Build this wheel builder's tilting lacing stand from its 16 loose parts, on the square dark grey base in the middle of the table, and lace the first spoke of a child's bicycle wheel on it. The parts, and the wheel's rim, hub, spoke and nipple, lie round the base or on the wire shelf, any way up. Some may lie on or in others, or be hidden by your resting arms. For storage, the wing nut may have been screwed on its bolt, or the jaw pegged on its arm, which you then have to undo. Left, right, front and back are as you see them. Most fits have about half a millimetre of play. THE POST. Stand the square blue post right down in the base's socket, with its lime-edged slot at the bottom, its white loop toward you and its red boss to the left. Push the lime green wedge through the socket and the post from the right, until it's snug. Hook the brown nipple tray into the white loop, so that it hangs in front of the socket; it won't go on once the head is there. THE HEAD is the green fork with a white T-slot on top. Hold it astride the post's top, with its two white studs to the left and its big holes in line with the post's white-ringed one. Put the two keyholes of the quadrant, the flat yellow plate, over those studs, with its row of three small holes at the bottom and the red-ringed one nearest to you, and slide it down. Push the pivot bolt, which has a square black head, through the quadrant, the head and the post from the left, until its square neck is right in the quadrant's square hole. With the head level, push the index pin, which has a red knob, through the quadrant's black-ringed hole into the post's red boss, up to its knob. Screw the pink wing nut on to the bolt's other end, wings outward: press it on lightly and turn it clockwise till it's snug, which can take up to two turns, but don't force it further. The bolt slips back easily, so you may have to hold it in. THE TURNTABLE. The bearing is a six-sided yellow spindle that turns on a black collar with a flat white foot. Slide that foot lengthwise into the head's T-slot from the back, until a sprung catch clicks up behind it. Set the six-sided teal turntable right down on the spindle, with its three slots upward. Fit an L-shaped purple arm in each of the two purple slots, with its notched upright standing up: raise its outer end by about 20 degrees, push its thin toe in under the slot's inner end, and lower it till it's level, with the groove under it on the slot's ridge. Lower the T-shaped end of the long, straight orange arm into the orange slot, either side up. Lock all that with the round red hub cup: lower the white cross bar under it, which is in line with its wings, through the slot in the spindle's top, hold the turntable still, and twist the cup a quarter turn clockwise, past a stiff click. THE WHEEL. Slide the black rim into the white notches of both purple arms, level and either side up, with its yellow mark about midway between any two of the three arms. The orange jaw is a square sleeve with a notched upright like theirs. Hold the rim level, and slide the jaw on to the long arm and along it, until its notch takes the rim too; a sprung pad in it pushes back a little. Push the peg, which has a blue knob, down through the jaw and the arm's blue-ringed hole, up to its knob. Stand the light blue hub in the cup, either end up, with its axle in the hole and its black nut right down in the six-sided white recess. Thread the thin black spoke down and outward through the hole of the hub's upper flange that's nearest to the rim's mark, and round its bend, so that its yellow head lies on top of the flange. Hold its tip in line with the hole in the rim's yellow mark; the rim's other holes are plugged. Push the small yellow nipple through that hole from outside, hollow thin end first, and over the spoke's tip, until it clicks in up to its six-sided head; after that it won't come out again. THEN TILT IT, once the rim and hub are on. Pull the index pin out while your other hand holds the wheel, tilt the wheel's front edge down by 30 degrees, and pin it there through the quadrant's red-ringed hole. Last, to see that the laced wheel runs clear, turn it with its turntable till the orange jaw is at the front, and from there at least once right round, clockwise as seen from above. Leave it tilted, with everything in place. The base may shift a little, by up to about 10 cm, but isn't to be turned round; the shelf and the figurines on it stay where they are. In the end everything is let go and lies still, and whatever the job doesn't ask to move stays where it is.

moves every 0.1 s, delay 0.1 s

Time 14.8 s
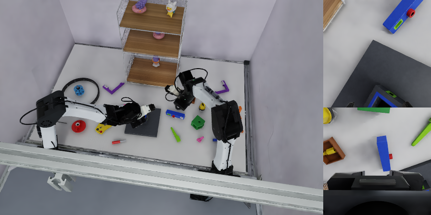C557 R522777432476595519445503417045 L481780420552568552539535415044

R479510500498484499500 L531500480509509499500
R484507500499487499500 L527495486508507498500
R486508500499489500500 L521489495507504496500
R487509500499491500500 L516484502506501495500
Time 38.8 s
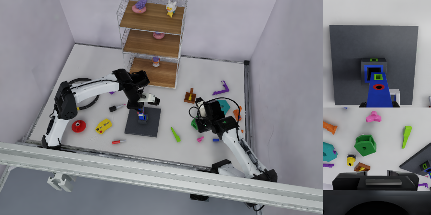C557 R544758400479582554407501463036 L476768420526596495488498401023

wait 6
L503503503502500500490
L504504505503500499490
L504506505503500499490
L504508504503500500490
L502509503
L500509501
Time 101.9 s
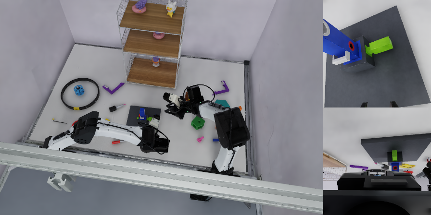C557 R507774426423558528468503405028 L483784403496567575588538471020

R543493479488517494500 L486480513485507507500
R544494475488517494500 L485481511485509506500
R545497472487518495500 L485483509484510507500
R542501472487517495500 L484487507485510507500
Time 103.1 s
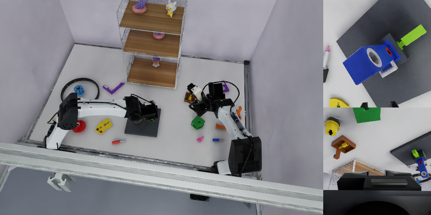C557 R537758426453575547424494435028 L469774414498591541565533432020

R508511518474520499500 L487487501482524496500
R506514516474519499500 L490489499484525494500
R506516514474520498500 L491491498485526492500
R505518512474520497500 L491491497486527491500
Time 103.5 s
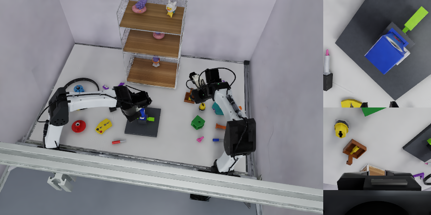C557 R539759436462583541414486450028 L465772416504596529553522418020

R505520511474520496500 L492487497487527488500
R506522509474520495500 L495484496489528486500
R506524508475521495500 L496484494490529484500
R507526505475521494500 L497483493492530483500
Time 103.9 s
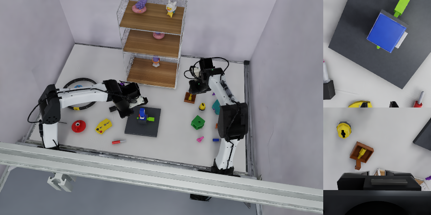C557 R539763447472591531407482470028 L460770417515598515534510407020

R507528503476522493500 L498483493493530482500
R507530501477521491500 L500486494495520486500
R507531500477521491500 L501490495497511490500
R507533500479520490500 L504492495498506492500
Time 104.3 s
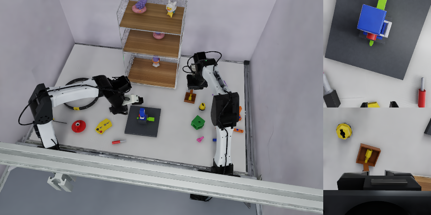C557 R539770455483596521402485491028 L457768417527596506515502401020

R507532499481519490500 L503495495498504494500
R508525492484515492500 L503494495498503494500
R507522487486511493500 L503493496498502494500
R507519484488508495500 L502493496498502494500
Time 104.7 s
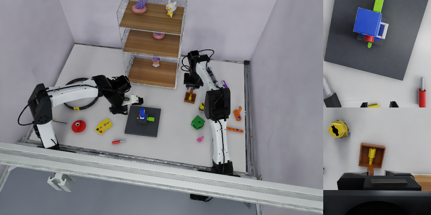C557 R539779461493599512401492507028 L458768417528596505512502401020

R506517485490506496500 L502493495498502495500
R505518486491505497500 L501493496498501495500
R504516486491504497500 L502494499499500496500
R503515487492503497500 L501498500
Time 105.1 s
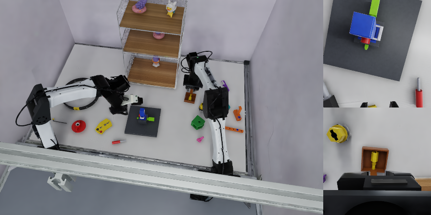C557 R540784461496600508401495513028 L458766415532595503511500401020

R502514488493503497500
R502513488493503497500 L500502500
R503512489493503498500 L500502500
R503510489493502498500
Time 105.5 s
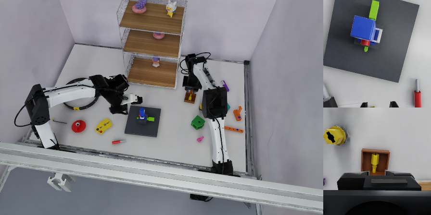C557 R540786461498600506401497515028 L458766416534594503511499401020

R504508489494502498500
R503504488494502498500
R504503487494502499500
R504503487494501499500
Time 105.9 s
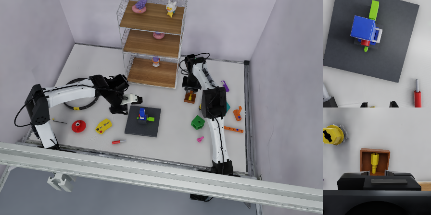C557 R540788462499600506401498516028 L458766416534594503511499401020

R503504486494501499500
R503504486494501499500
R502503488495501499500
R502503490496500499500
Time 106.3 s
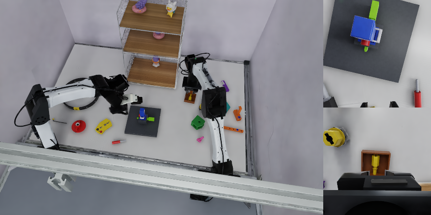C557 R540788460499600504401499516028 L458766416534594503511499401020

R501503493
R501501496
hold
R500497501
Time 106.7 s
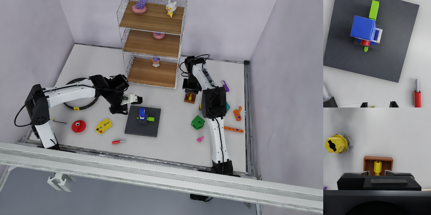C557 R541790458500600500401500517028 L458766416534594503511499401020

R500497502
R500497502
R500496502
R500496502
R500497502
R500497502
R499497502
R499497502
R500497502
R500497502
R500497502
R499497502
R500497502
R499504503
R499509504502500501500
R499513504
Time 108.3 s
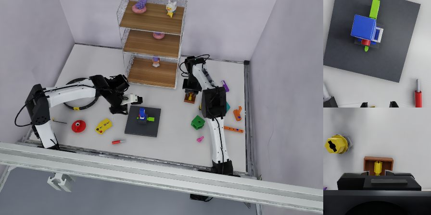C557 R541790458500600500401500517028 L458766416533594503511500401020

R499515504502501501500
R499511505
R499510503
R499509501
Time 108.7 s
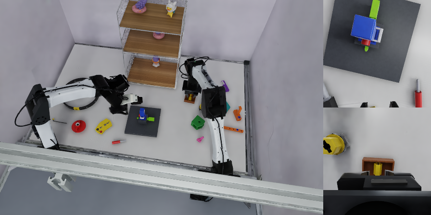C557 R541793458500600501401500517028 L458766416533594503511500401020

R499510499500500500500
R499510499
R499507501
R500506500
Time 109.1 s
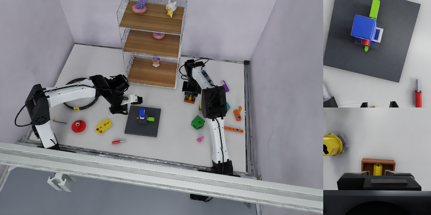C557 R541796458500600501401500517028 L458766416533594503511499401020

R500505499
R500504499
R500504499
R500503499
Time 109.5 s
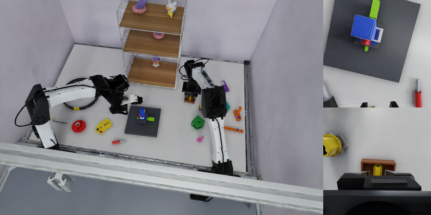C557 R541796458500600501401500517028 L458766416533594503511499401020

R500503499
R500503499
hold
hold
